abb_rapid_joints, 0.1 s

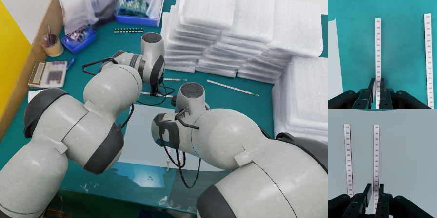R joints 55 27 -22 -128 23 151 11, 464 -64 25, 0 0 -100, 4 -100 0, 18. L joints -40 53 25 -83 -27 129 -97, 668 84 15, 0 0 -100, 100 -1 0, 12. Camera 73 -45 954, 48 7 -87, 15 -99 0
T_ROB_R: MoveAbsJ [54.6,27.0,-22.4,-127.6,22.6,150.8,11.1], vmax, fine, tool0;
T_ROB_R: g_MoveTo 18.0;
T_ROB_L: MoveAbsJ [-40.4,53.3,25.1,-82.8,-27.2,129.3,-97.0], vmax, fine, tool0;
T_ROB_L: g_MoveTo 12.3;

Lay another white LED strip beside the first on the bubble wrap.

T_ROB_R: MoveAbsJ [54.8,27.2,-22.5,-127.3,22.5,150.6,11.3], vmax, fine, tool0;
T_ROB_R: g_MoveTo 24.9;
T_ROB_L: g_MoveTo 0.1;
